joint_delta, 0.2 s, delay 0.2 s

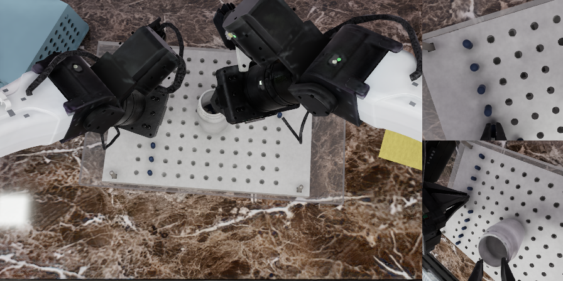R joints 55 108 87 -40 -11 36, 267 -12 129, 13 50 -86, 33 -84 -43, 17. L joints -49 108 73 -38 -10 -28, 289 107 49, 31 -12 -94, -34 -94 1, 5. Camera 0 -4 875, 27 1 -96, 0 -100 -1

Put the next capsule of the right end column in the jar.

R510394377512686540501 L499384517485536494495
